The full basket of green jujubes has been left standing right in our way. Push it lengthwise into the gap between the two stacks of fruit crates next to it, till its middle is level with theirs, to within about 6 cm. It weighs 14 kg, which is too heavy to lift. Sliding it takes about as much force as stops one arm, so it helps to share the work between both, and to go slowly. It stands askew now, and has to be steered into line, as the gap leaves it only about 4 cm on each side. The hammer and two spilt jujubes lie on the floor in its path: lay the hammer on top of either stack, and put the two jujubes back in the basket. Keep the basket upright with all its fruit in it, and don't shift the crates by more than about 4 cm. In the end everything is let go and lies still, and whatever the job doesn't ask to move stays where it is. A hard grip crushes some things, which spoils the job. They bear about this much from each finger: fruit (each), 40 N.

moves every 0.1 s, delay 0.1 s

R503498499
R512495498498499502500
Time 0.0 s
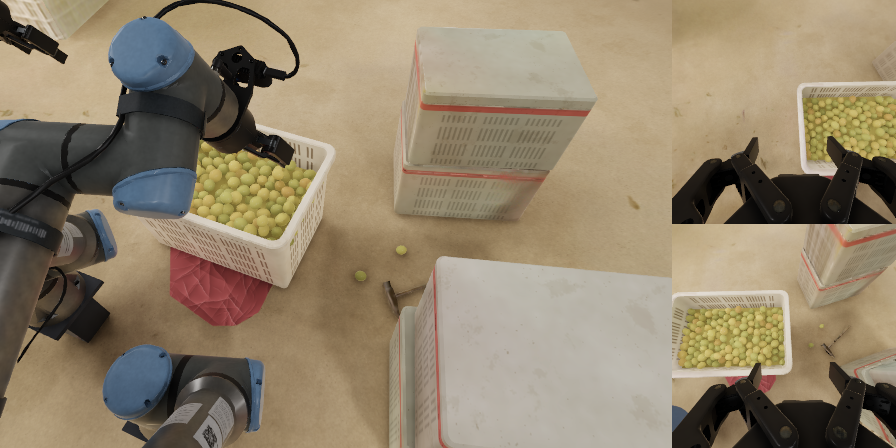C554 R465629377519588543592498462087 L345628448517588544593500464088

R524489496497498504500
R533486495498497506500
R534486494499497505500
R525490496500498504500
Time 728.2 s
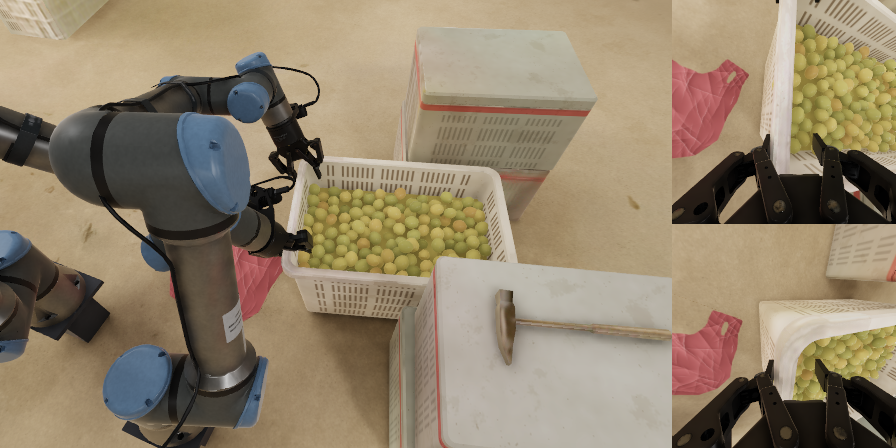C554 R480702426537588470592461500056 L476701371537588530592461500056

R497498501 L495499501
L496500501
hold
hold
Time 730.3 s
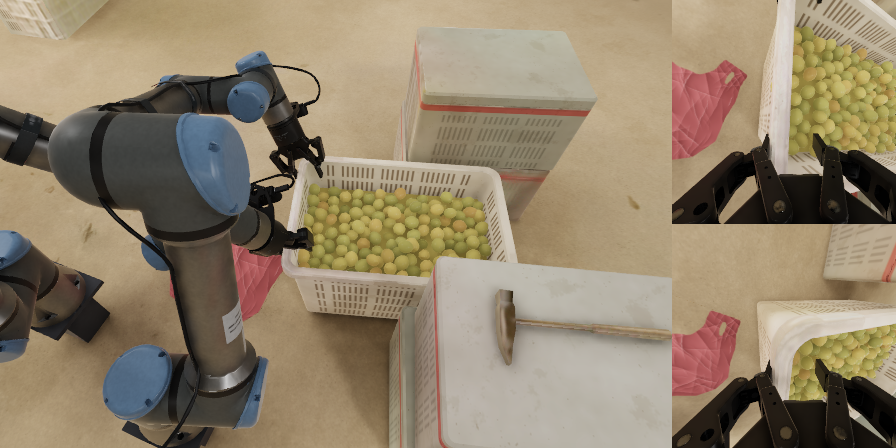C554 R481701426538588471592460500057 L477701372538587530592460500057

R508499498 L504495499
R508498498 L505495499
R509498498 L505495499
R509497498 L505494499
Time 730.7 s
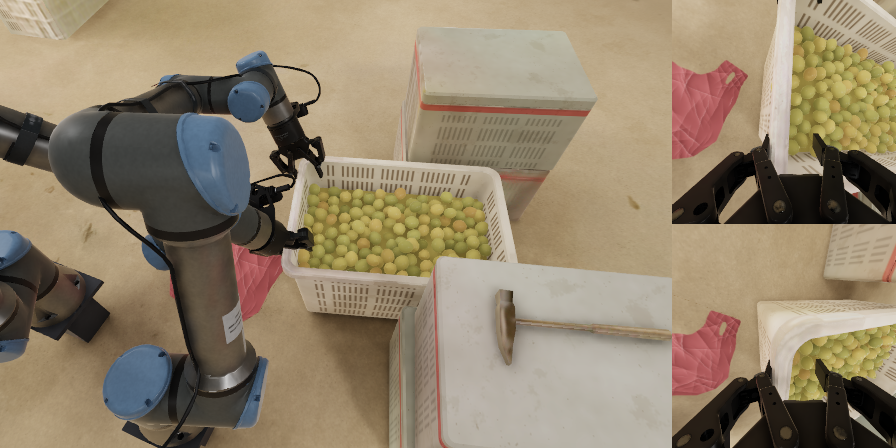C554 R481701426538588471592460500057 L477701372537588530592461500057

R509497498 L505494499
R509497498 L505494499
R510496498 L506493499
R509496498 L506493499
R510496498 L506493499
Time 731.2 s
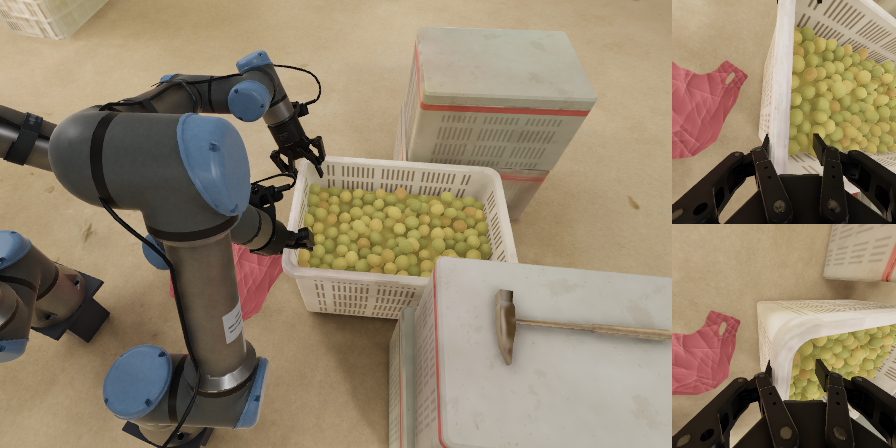C554 R481701426538588471592460500057 L477701372537588530592461500057

R509496498 L505493499
R509496498 L505493499
R509497498 L505493499
R509497498 L506493499
R509497498 L506493499
R510497497 L506493499
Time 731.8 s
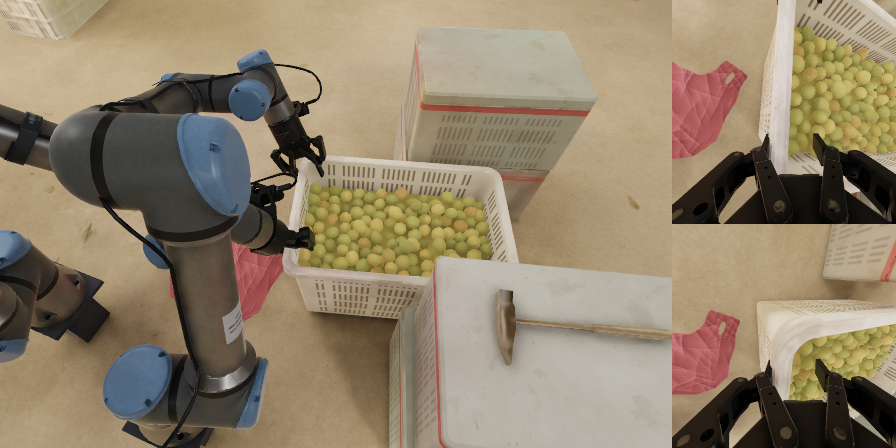C554 R482701426538588470592461500057 L477700372537588530592461500057

R509497498 L506494499
R510497498 L506494499
R509498498 L506494499
R510498498 L506494499
R510498498 L506494499
R510498498 L506494499
R510498498 L506494499
R500500500500500500500 L500500500500500500500
R500500500 L500500500
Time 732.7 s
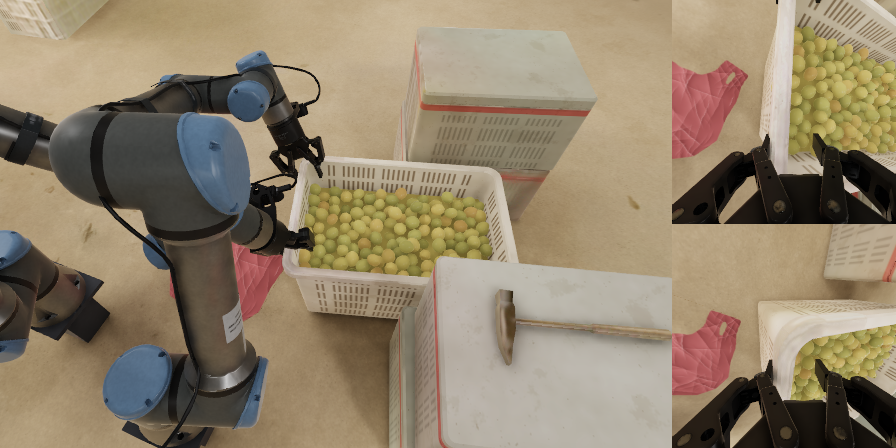C554 R481701426538588470592460500056 L477701372537588530592462500056

L497496502
R498501500 L498496501
L497499501
hold
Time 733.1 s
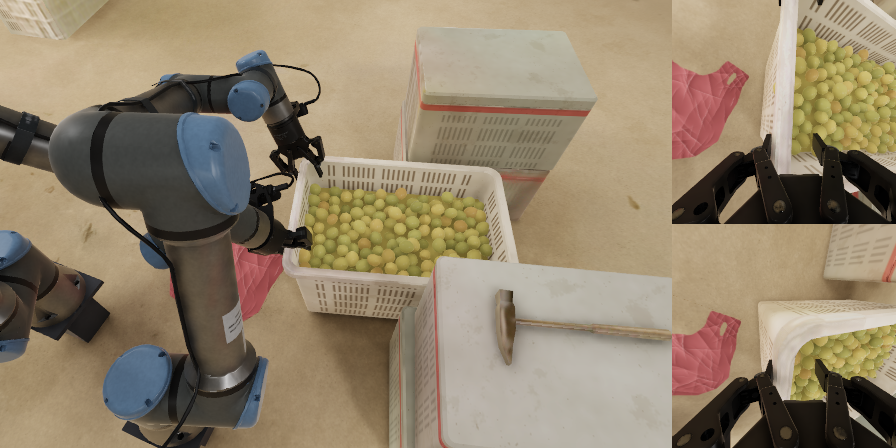C554 R481701427538588471592460500056 L476700372537588530592461500056

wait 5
R501501500 L501502499
R503501500500500498500 L501503499500500499500
R504502499 L502504498
R504502498 L502504498
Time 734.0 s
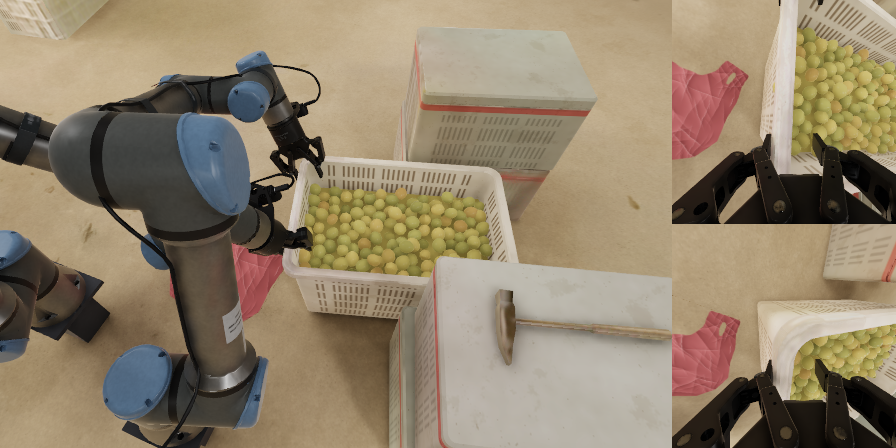C554 R481701426539587471591460500056 L476701372538588531592461500056

R503502499 L502502498
R503500499 L502499499
R503500499 L502497499
R504499499 L502497499
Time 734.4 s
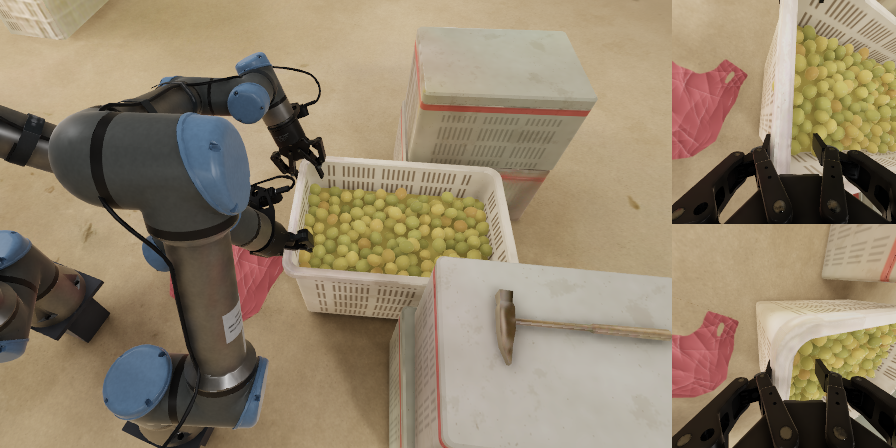C554 R482702426539587471591459500056 L477702372538587530592460500056

R505499499 L502497500
R505499499 L503497500
R506498499 L503497500
R507498499 L503496499
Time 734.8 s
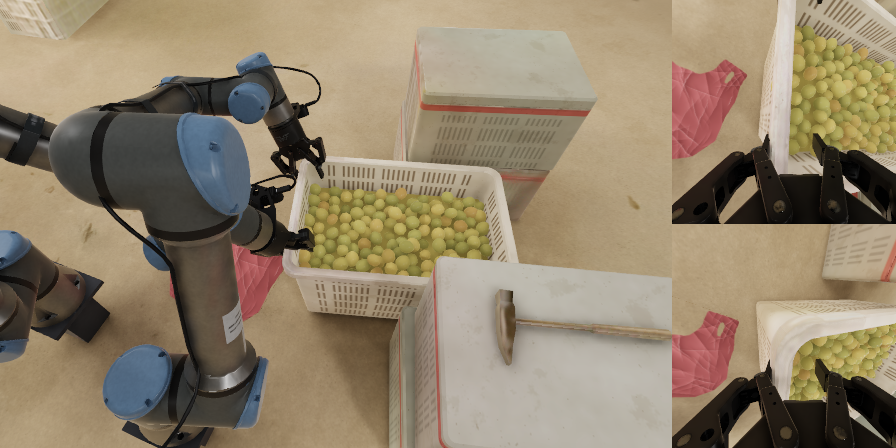C554 R482702426539587471591459500056 L477701372537588530592461500056

R507497499 L503496499
R507497499 L504495499
R508496499 L504495500
R508496499 L504494499
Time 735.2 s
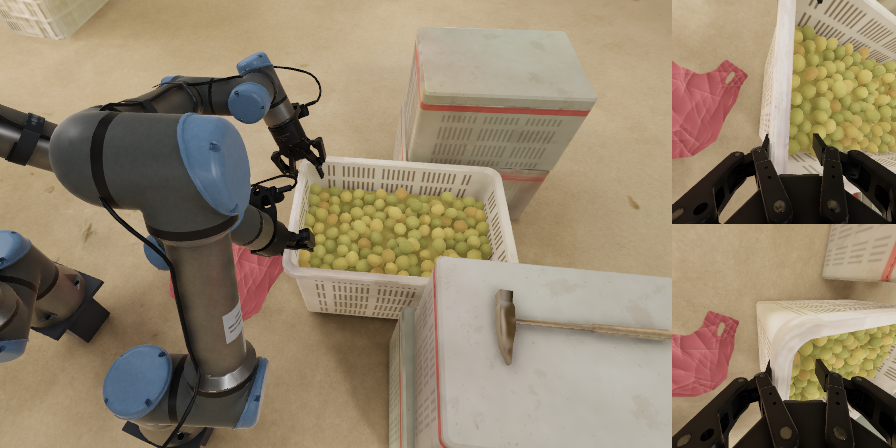C554 R482702426538588471592460500057 L477701372537588530592461500057

R508496499 L504494499
R508495499 L505494499
R509495499 L505493499
R509494499 L505493499
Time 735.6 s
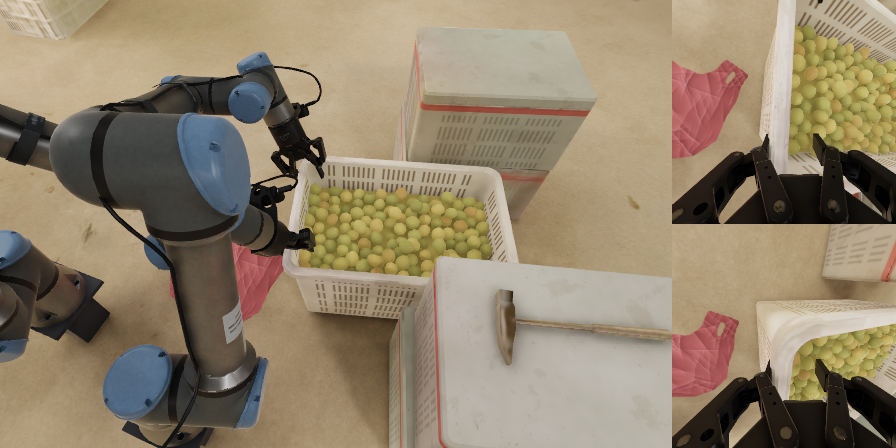C554 R482702426538588471592460500057 L478701372536588530592462500057

R509495499 L505493499
R509494499 L505493499
R509494499 L505493499
R509494499 L505492499
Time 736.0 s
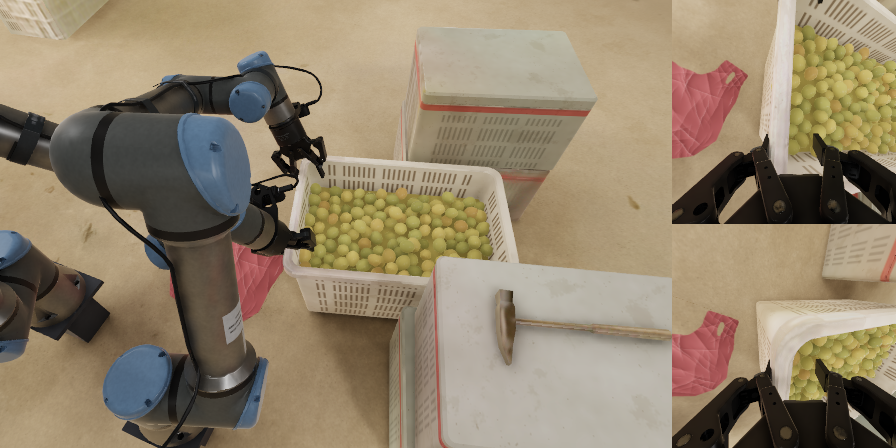C554 R482701426538588470592460500057 L478701372536588530592462500057

R508495499 L505493499
R509495499 L505493499
R509495499 L505493499
R509495498 L505494499
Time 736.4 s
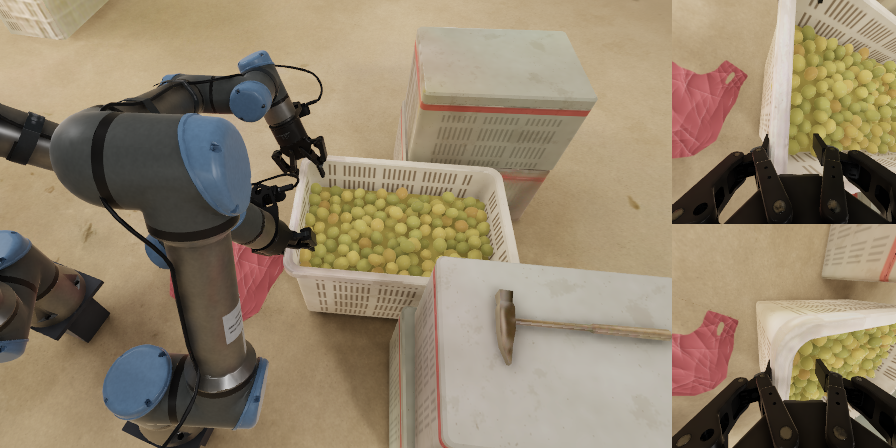C554 R482701426538588470592460500057 L478700372536588530592462500057

R508496498 L505494499
R509496498 L505494498
R509496498 L505494498
R509496498 L506494498
R509496499 L506494499
R509496499 L506494499
R509496499 L506494499
R509496499 L506494499
R509496499 L506494499
R509496499 L506494499
R509496498 L506494499
R509496498 L506494499
R510496498 L506494499
R509496498 L506494499
R509496498 L506494499
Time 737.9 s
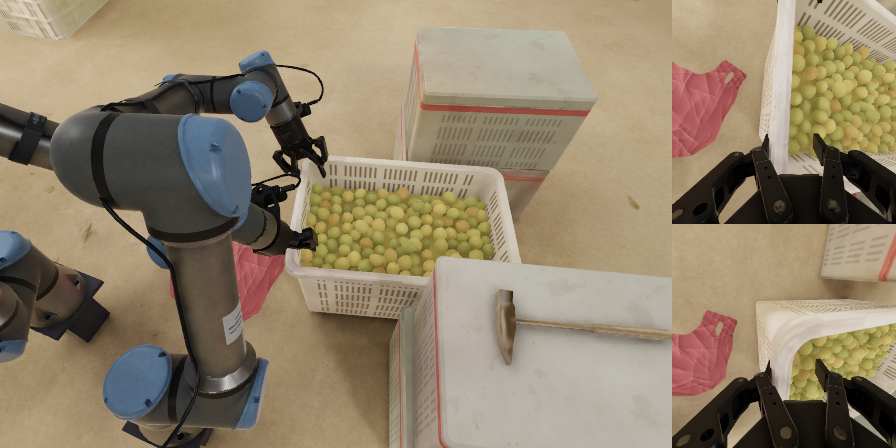C554 R483701426538587470592460500056 L479700372536588530593462500057

R500500500500500500500 L500500500500500500500
L500500500
R500499500 L501498502
R501498500 L491501502
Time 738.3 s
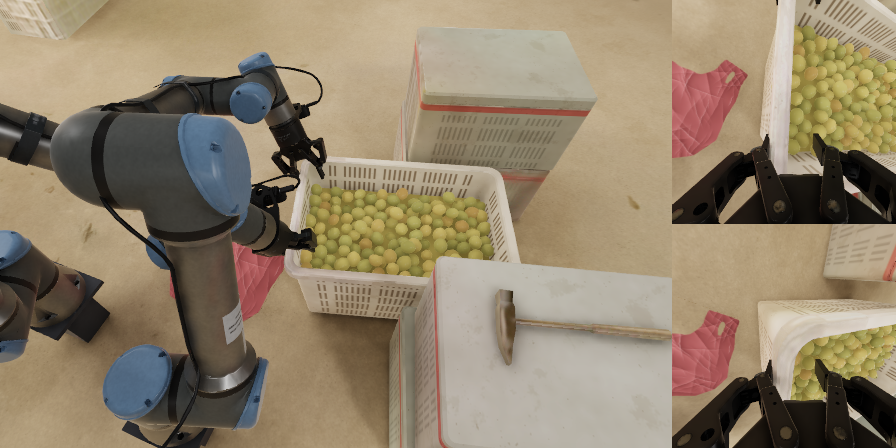C554 R482702426538588470592460500056 L478701372536588530593462500057

L492500502
L497499501
hold
hold
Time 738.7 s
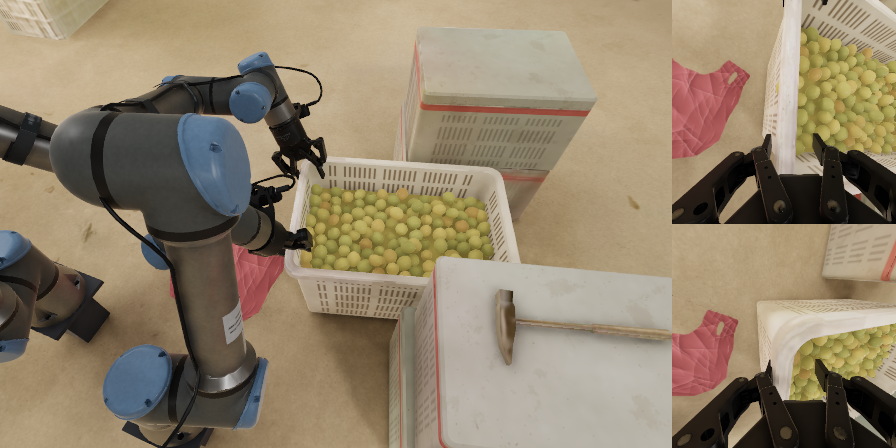C554 R482702426538587470592460500056 L476701372536588530593462500056

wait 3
R501500500 L502500500
R501501500500501499500 L503500499500500498500
L505501499
R502501500 L504502498
R502501500 L503502498
R503501500 L502499499
